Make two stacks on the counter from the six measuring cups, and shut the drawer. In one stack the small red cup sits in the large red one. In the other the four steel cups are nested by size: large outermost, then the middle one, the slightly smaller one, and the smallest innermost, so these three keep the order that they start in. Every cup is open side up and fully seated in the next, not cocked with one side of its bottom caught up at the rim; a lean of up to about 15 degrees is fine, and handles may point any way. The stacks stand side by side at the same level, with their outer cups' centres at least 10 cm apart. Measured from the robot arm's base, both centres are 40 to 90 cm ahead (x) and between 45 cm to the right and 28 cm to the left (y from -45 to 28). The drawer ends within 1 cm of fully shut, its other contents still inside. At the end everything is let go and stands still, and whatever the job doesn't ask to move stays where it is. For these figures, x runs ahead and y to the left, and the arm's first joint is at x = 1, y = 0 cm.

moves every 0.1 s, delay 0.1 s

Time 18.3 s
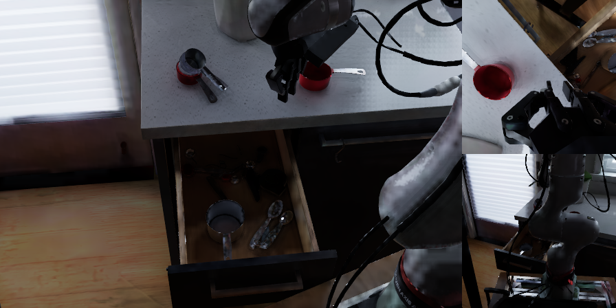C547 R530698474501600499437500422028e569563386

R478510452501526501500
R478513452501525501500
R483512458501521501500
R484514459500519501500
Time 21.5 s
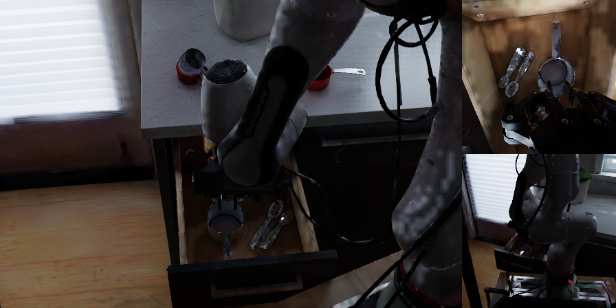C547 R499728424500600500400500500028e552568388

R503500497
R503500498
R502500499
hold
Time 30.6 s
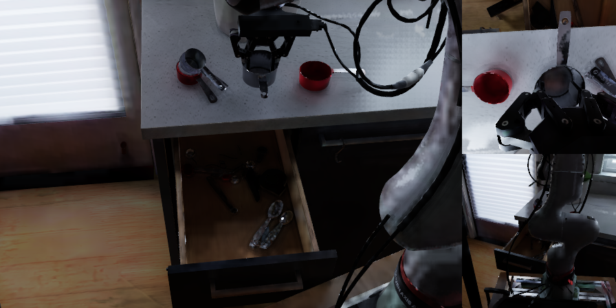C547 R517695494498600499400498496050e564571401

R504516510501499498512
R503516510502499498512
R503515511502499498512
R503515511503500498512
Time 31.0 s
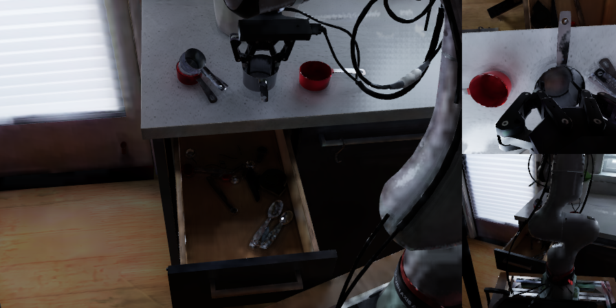C547 R517698494498600498400498495050e563572403

R503515511503500498512
R503514510503500498512
R503512510502500498512
R503509509502500498512
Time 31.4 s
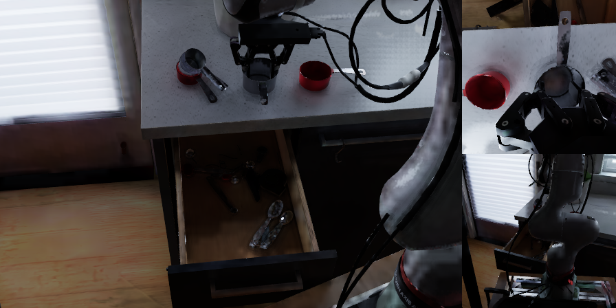C547 R517701495498600498400498495050e563573404

R503507510503500498512
R503506510503500498512
R503506510503500498512
R502506508502500498512
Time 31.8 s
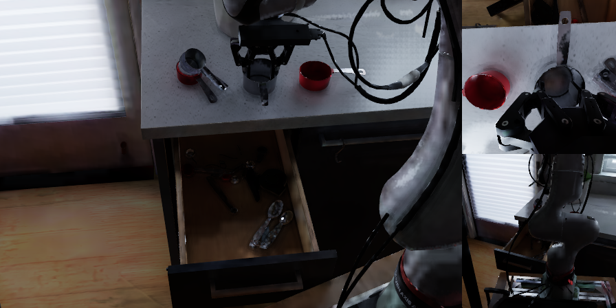C547 R518702496499600499400499495050e563574405

R500505505501501499481
R499503503501501499481
R498501501500501500481
R499500499500501500483
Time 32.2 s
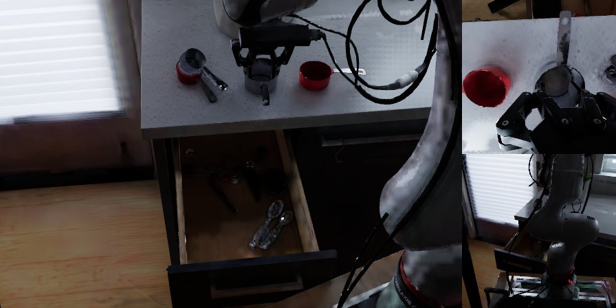C547 R518703497500600500400500494044e562575406

R500500499500501500494
hold
R500500500
hold
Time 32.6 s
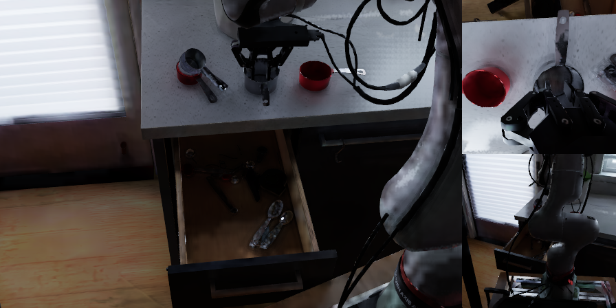C547 R518703497500600500400500495032e562575406

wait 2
R500493500
R500486500
R500474500502495501500
R501464498503490502500
R501456495505483503500
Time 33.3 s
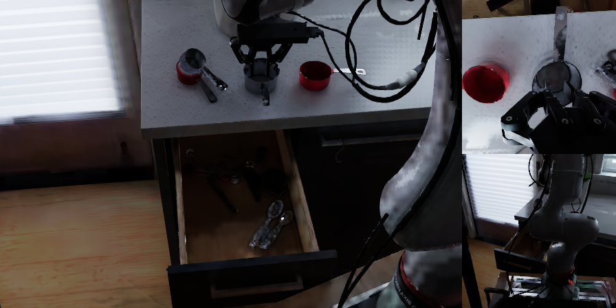C547 R517700499499600502400499494032e562574405

R501453492507478504500
R494460488507475506540
R488470486508474507540
R478482486508474507540
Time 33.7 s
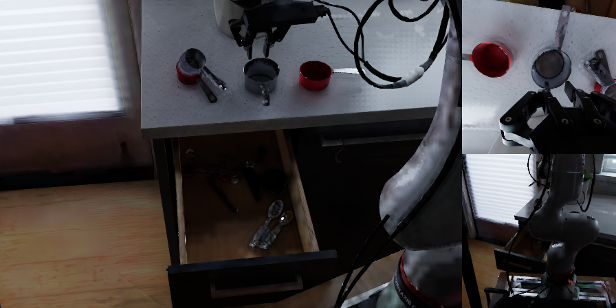C547 R515689501495599509403497475040e564570400

R471492487508473507538
R467497489508473507529
R465498491509473507519
R465498493509474507508
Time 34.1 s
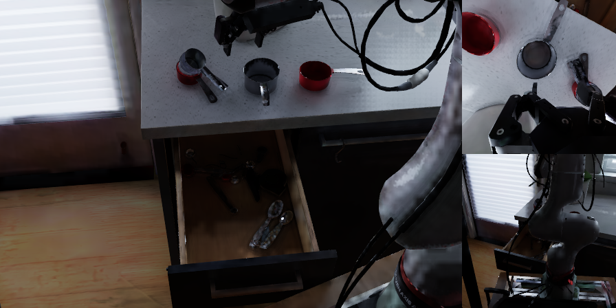C547 R506686500486598516413495452080e565568397

R465499494509474507500
R466500496509475506500
R470501497508477506500
R476501498507480505500
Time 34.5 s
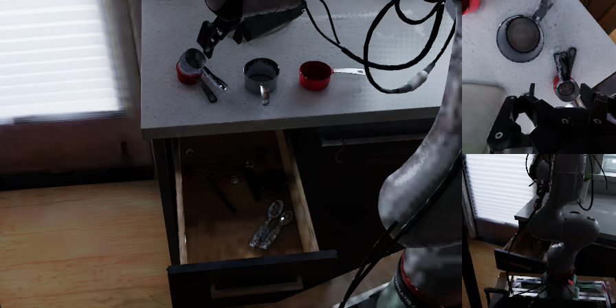C547 R494685499476595520427496432083e564569397

R481501498506483504500
R485500499505486504500
R487500499504488503500
R488499499503490503500
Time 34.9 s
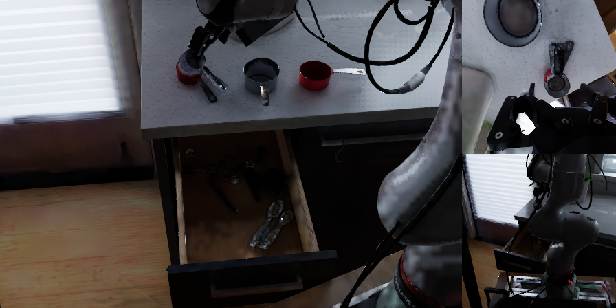C547 R488685498470593521439498421083e564570399

R489499500503491503500
R491498500502493503500
R491498501502493503500
R491498501502492503500
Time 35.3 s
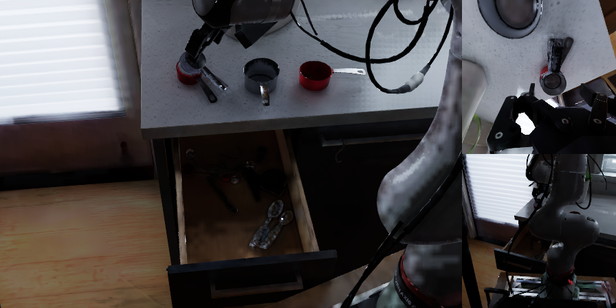C547 R485686498467592521444500417083e564571400

R492498502502493503500
R494498502501495503500
R496498502501497502500
R498498502501497502500
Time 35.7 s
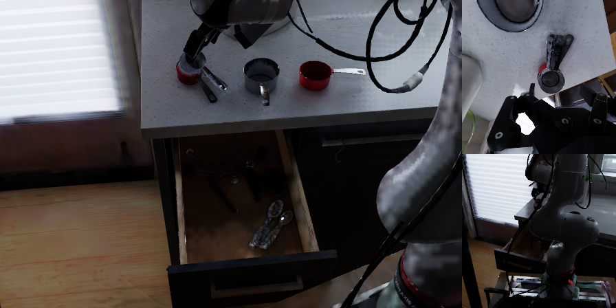C547 R483686498465591521448500415083e564571401

R498498501501498502500
R498498501501498502500
R499498500
hold
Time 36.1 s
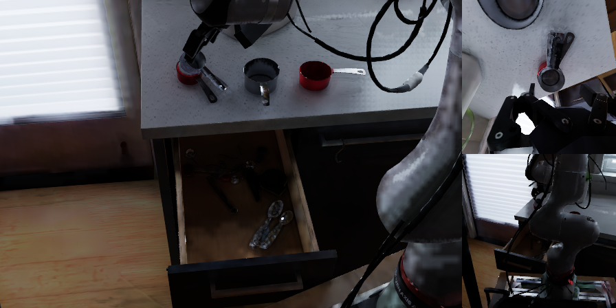C547 R483685498464591521449500414083e564571401

hold
hold
hold
hold
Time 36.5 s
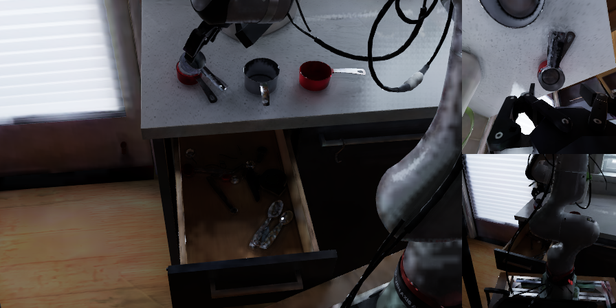C547 R482685498463590521450500414083e564571402

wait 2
R499506502500502500500
R496511504500504500500
R493520507499505499500
R490526509499507499500
R488527511500506499500
R487527513500504499500
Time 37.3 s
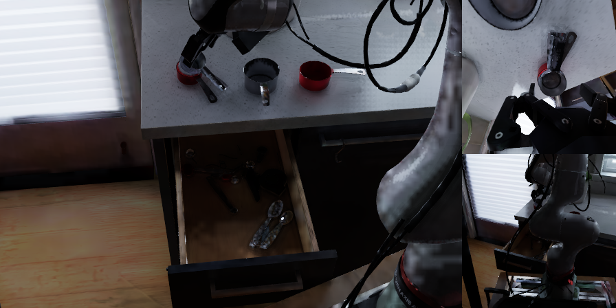C547 R481690499463590522447499415083e563573404

R488523512
R490520513
R493512511
R495506509
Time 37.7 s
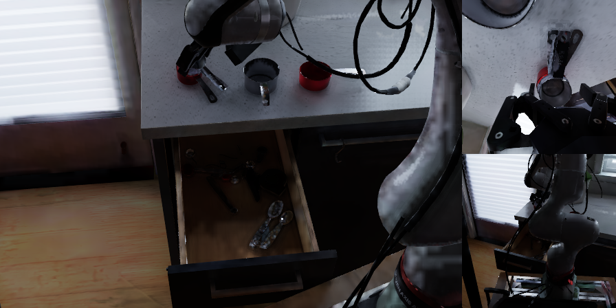C547 R478697500463590522446499416083e560577409

R497502507
R498500506
R499500505
R499500504
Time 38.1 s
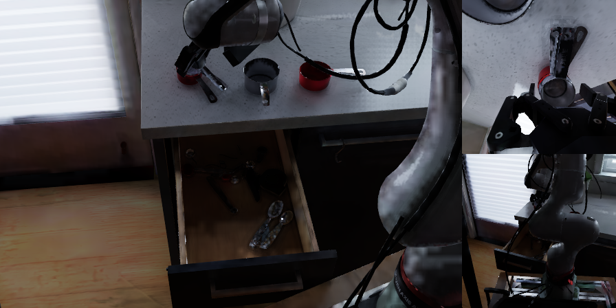C547 R478698502464590523445499416083e559579410

R500501502500501499460
R500501501499501499460
R501501500499500500460
R501501499499500500471
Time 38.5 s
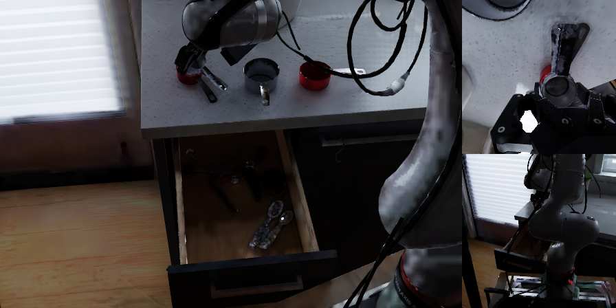C547 R477698503465590524444500417065e559579410

R501501498499500500479
R501501498499500500480
R501501498499500500480
R501501498
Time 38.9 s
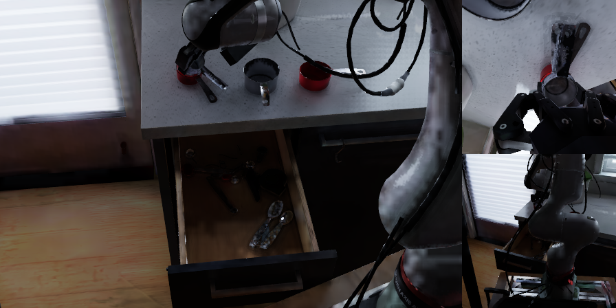C547 R477698503465590524444500417060e559579410

R501501498
R501501498
R501501498
R501501498
R501501498
R503495497
R505490496
R509480493499500499490
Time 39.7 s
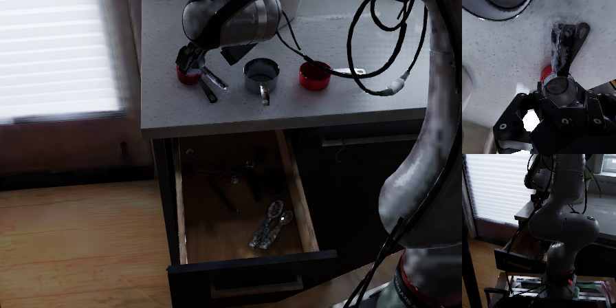C547 R477698503465591523444500417060e559579410

R513471491499500498490
R519462491497500494490
R524456490496500491490
R523460492496500491490
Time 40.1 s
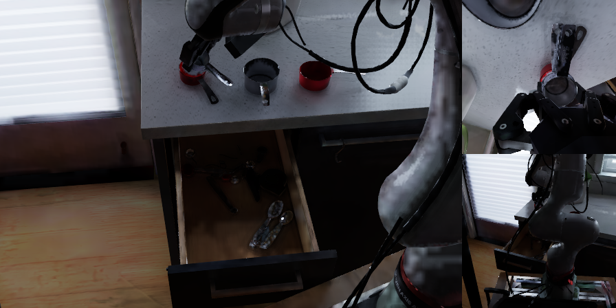C547 R481694501468593519444498417060e560577408

R520466496498500492490
R513477499500500494490
R507486501501500496490
R503491502
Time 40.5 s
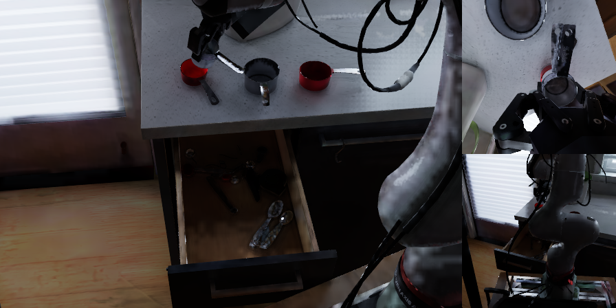C547 R486686499474596514444498417060e562572402

R500492503
R499491504
R499491504
R499492503
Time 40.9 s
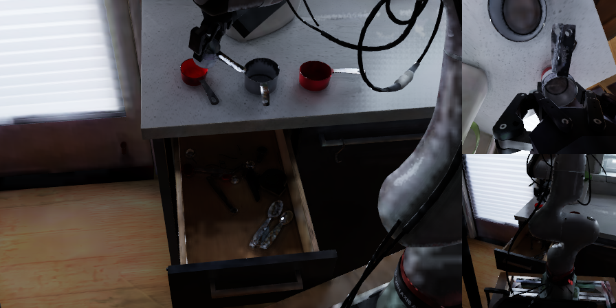C547 R487686499476596514444498417060e562572402

R499494501
R500496500
R501498500
hold
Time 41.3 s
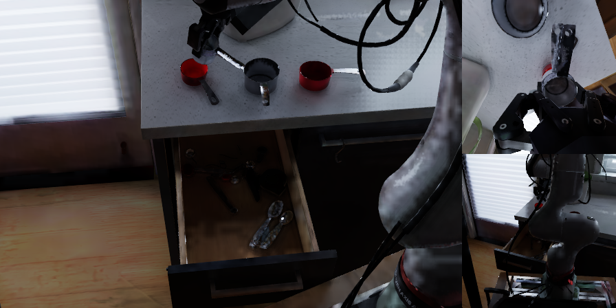C547 R486684500476596516444500417060e562572401

R502501499
R501502499
R501502498
R500502498
R500501499
R500501499
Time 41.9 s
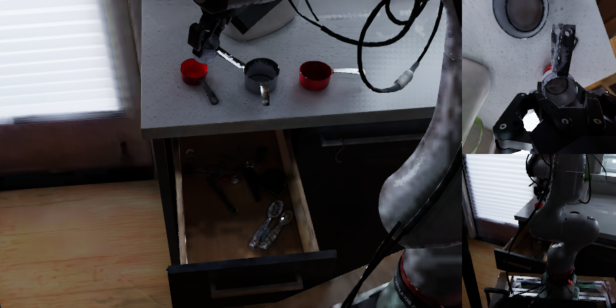C547 R486684500476596516444500417060e562572401

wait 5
R505500500499501499490
R510500499498503498490
R525500498494507494490
R539499497491511491490
R533498499492509492490
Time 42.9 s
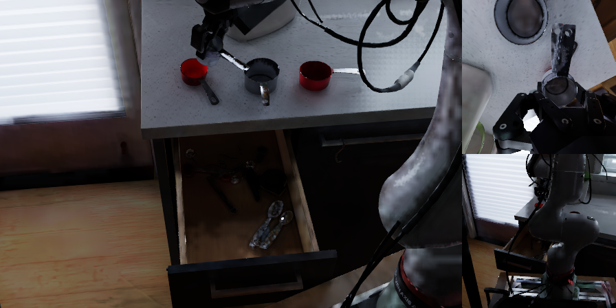C547 R490685499480597514441499419060e562571401

R536496500492510491490
R537496500491511490490
R533497500491511491490
R537497501490512490490
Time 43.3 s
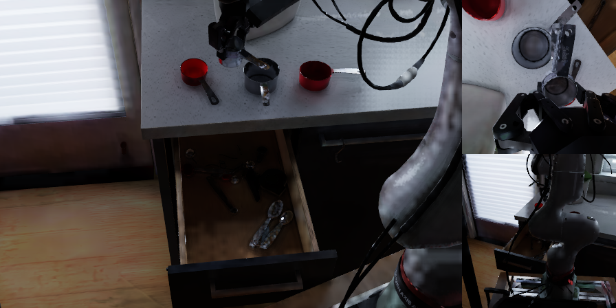C547 R502685498490599507433499426060e563571400

R539498500490513490490
R533498501491511491490
R526508502493509493490
R518516503494507494490
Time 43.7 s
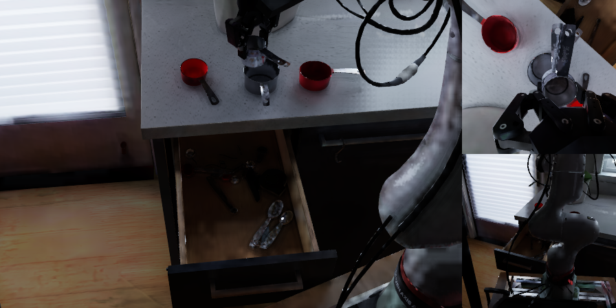C547 R514685497500600498425499434060e564571400

R512521503495505495490
R506524504496503497490
R500523506497502498490
R497520506
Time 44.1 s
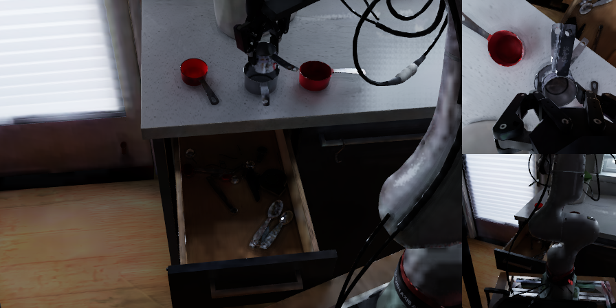C547 R519689496505600494422500438060e564572402

R496517508
R495515508
R494512509
R494512509
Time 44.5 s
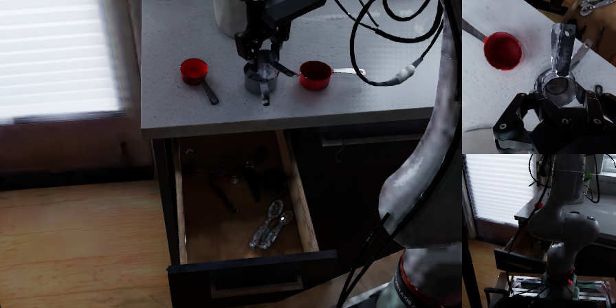C547 R520693495506599492421500438060e564573404

R494513510
R494514510
R494512510
R494510510
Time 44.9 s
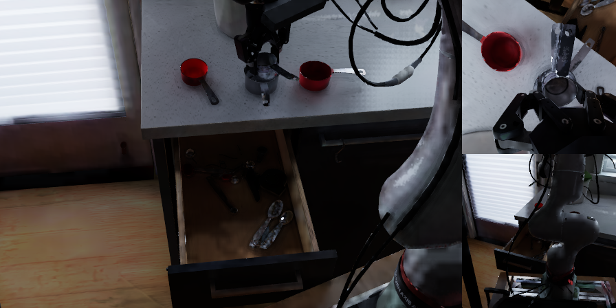C547 R520695495506599491421500438060e563574405

R494507510
R494506510
R495505509502500501518
R497504506501500501518
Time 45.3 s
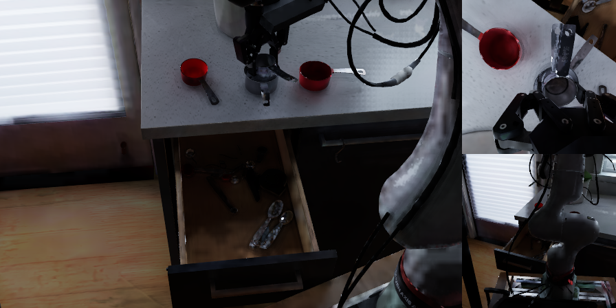C547 R519697496506600492421500438060e563575406

R499502503500500501518
R500501501500500500509
hold
hold
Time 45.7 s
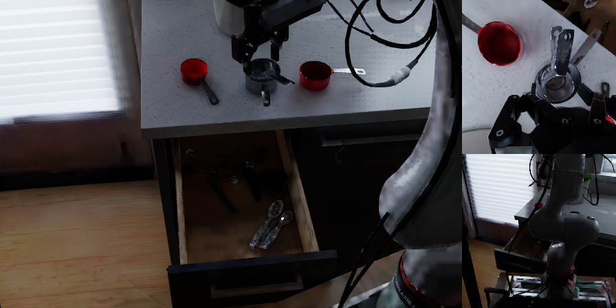C547 R518697498505600493421500439078e563576407

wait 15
R500492500
R500485500
R493469501501501501460
R486455501502501502460
R472462501504502503460
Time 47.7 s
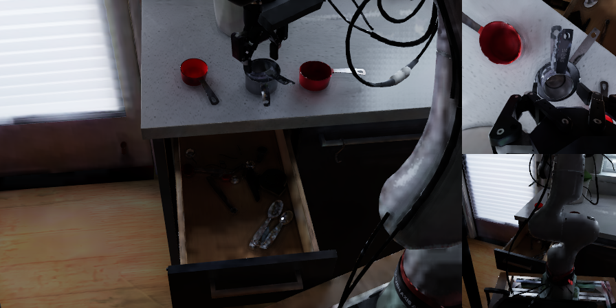C547 R518695499505600494421500438069e563575406

R459475500505504505460
R451491498505505506460
R459500499504504505471
R458505503505504506482
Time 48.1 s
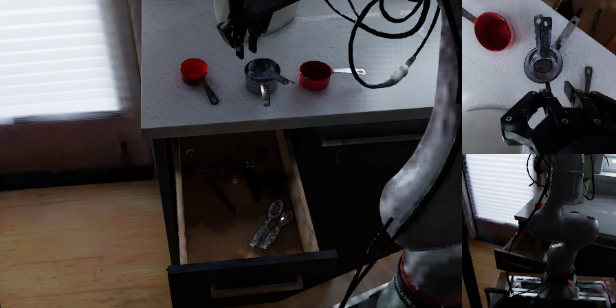C547 R508687499502600500420502440027e561573403

R457508506506505507492
R453509508507505507500
R461509507505504506500
R463508506505504505500
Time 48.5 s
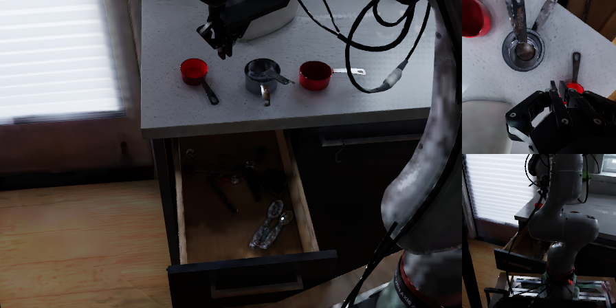C547 R496688499497600507418501443014e558574403

R467506508505504505500
R469504509505504504500
R472504509504503504500
R476503509503503503500
